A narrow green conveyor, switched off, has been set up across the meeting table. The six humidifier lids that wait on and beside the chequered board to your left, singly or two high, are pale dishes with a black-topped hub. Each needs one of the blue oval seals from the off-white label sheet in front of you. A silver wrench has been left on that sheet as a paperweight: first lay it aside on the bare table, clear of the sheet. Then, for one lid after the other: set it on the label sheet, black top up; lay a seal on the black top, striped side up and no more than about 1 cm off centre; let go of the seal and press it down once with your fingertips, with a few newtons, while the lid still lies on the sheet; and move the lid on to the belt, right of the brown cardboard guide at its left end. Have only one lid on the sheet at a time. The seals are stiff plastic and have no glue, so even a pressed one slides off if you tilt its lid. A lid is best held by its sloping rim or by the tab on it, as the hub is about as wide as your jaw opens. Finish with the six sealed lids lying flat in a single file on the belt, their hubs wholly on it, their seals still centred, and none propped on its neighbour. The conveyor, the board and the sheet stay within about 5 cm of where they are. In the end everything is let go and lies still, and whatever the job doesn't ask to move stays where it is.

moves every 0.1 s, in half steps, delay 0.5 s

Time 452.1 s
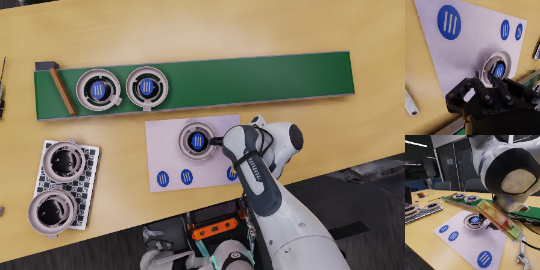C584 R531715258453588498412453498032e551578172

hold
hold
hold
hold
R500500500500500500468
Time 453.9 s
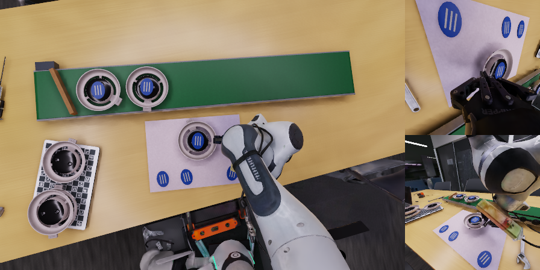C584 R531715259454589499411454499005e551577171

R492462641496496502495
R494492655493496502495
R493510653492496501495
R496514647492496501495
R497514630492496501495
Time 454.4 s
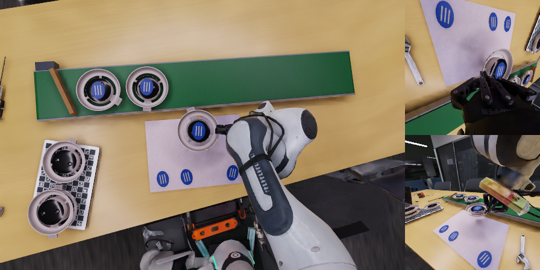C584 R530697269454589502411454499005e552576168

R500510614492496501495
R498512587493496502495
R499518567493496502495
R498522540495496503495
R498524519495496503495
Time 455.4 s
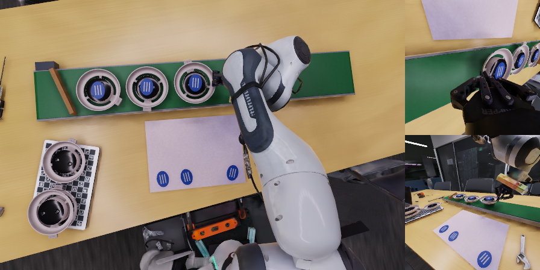C584 R527699309455589501411455499005e548594197

R495502503
R495502503
R496502502
R496502502
hold
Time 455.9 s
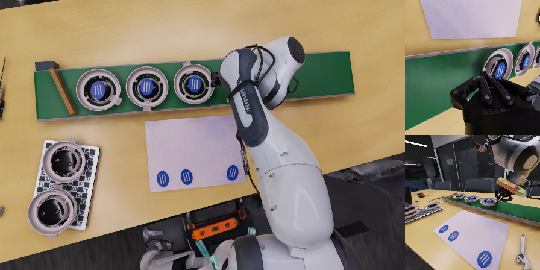C584 R527703309455589499411455500005e548597200

hold
hold
hold
hold
hold
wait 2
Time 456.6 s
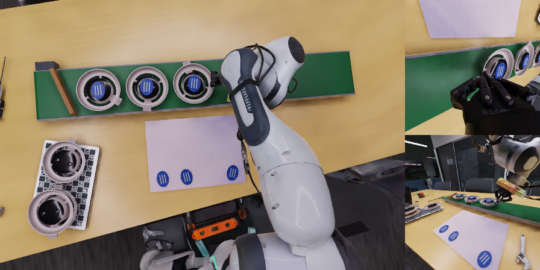C584 R526704310454589499411454500005e549597200

hold
hold
hold
hold
R498500499500500500535
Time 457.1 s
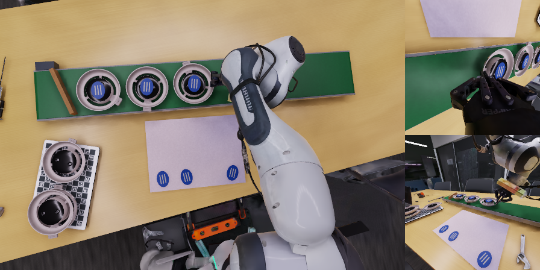C584 R527704310454589499411454498005e549598200

R498498499498500499535
R498498499498500499533
R502496501501500498525
R512476502501500498516
R522460502501500498507
R525432492
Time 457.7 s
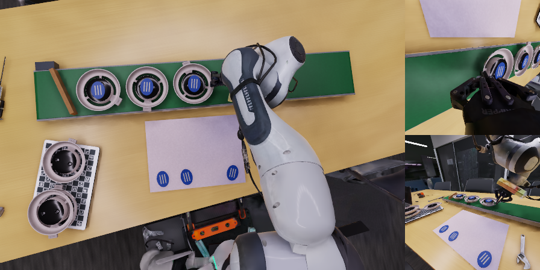C584 R526704310453588499412453498010e549598201

R528408482
R487414450
R444428423
R402458396497504495500
R375482379496504492500
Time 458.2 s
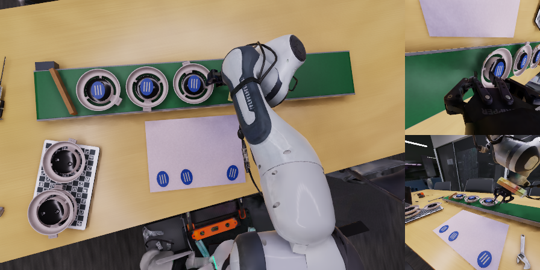C584 R527701311453588499412453498040e549597199

R367496375499506492500
R370500378502506491500
R377500378502508491500
R383498381504508493500
R384496383502508494500
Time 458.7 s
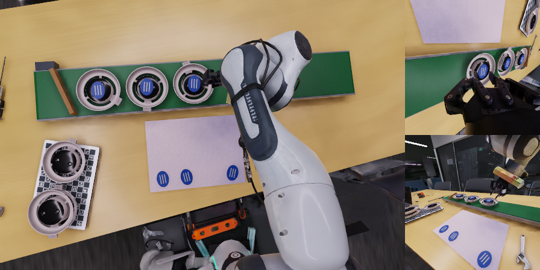C584 R515689302450587497413450496040e547590192

R382496385504510495500
R380496388504510495500
R381496389504510495500
R380496391505510497500
R380496394504510498500
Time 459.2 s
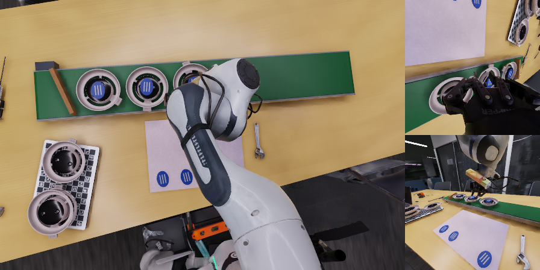C584 R489690285452588495412452496040e541583181

R382496395504510498500
R382496398504510498500
R382498400504508498500
R383500403505508497500
R387518417505508497500
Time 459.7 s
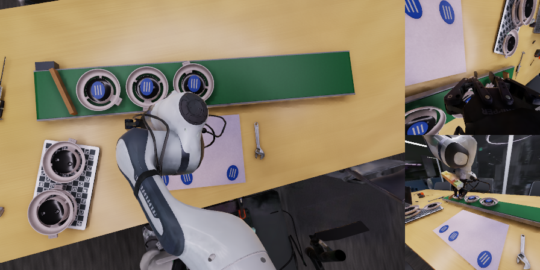C584 R458690263453588495412453496040e536579171

R394540431505508497500
R417568460507508495500
R433586484507506495500
R452582505505506497500
R463572516505506497500
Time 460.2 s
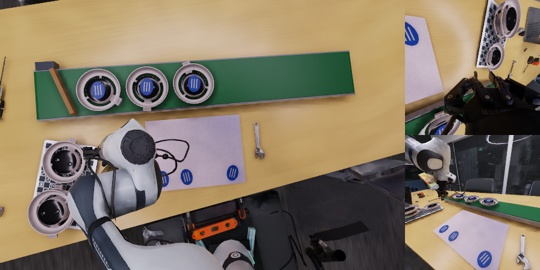C584 R434689245452588495412452497040e531579168

R478544518504506498500
R484520516506504499500
R491502511506504499500
R495494509507504501500
R498494506507504498500
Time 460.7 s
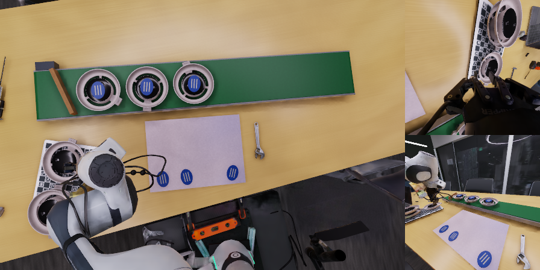C584 R420701236453588496412453498040e523583171

R499496504507504498500
R500498503504504498500
hold
R506500499
R507502498
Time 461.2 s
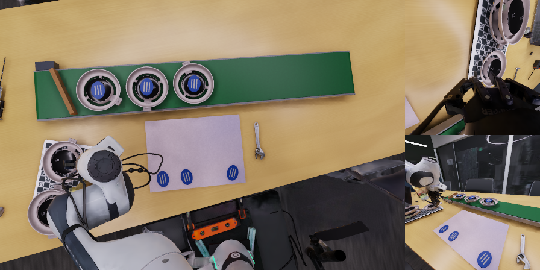C584 R417705237453588496412453498040e520586174

R507502498
R505502497
R505500497
R504498498
R503498500
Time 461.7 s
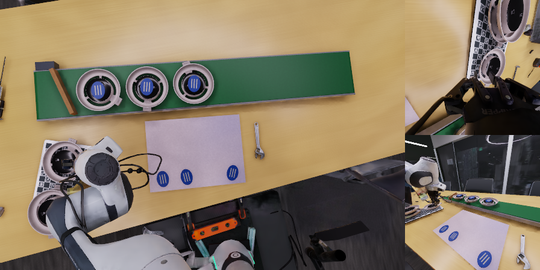C584 R416705238453589498411453499040e519586174

R501496498
R501496498
R501496498
hold
hold
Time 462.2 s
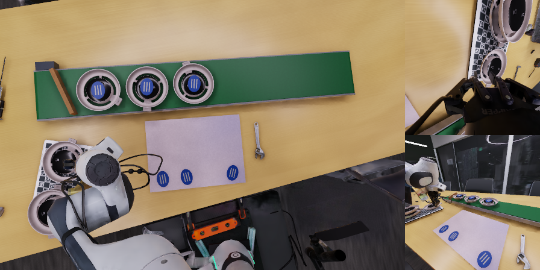C584 R417705238454589499411454499040e519586174

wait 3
R496516502
R489530504503498500500
R482540506
R475550505
R474550507
R471544510
R473530514
R476518517
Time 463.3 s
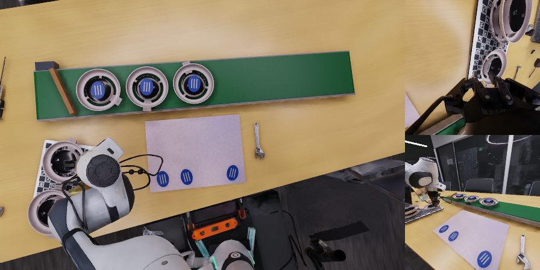C584 R417706238454589499411454499040e519586174

R479512516
R480508515
R483508512
R488508508
R496506505
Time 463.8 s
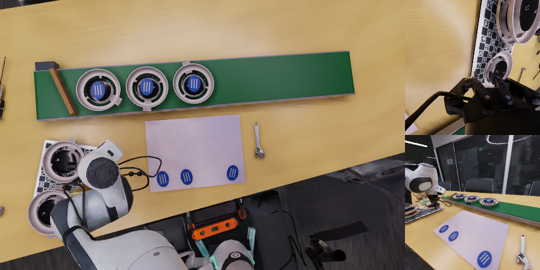C584 R416712237455589499411455499040e516589176

R499504502
hold
R503496500
R504496498
R504496498
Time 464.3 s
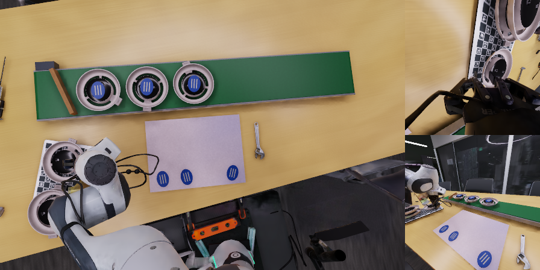C584 R413713238454589500411454498040e515590178

R504496498
R504496498
R504498498
R503498497
R503498497
R503498497
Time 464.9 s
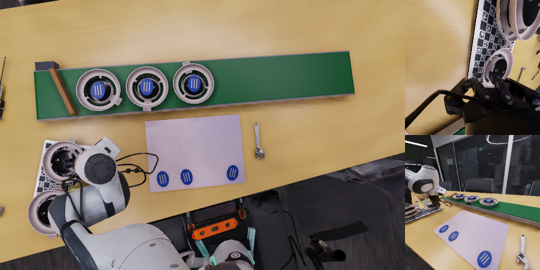C584 R413714239454589499411454498040e515591178

R503498497
R503498497
R503498497
R503498497
R504498495
R504500495
R504500495
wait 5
R499500502497500500460
R499502502497500500460
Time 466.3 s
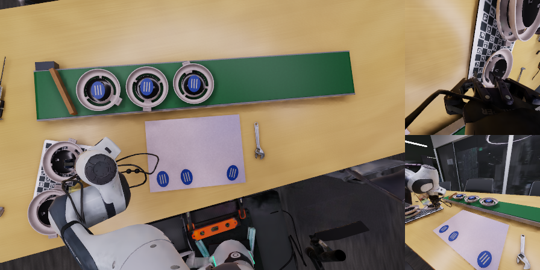C584 R413713238454589500411454498040e515591178

R499500502497500500462
R499500502497500500471
R499500502497500500481
R498502499497500500490
R500480500500500500493
R500460500500500500493
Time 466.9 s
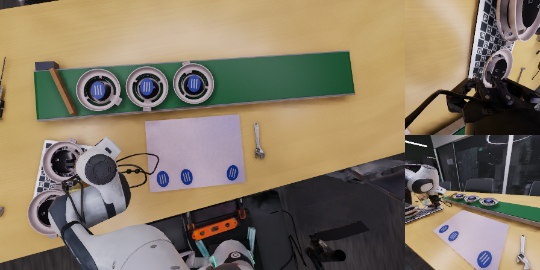C584 R414713238454589500411454498024e515590178

R527442504500500500493
R555428512
R604440518
R642456519
R672476518
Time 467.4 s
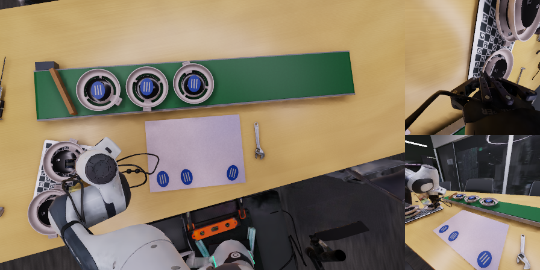C584 R414713238454589499411454498007e516590178

R683486514
R684490512
R683490511
R680488511
R679486513
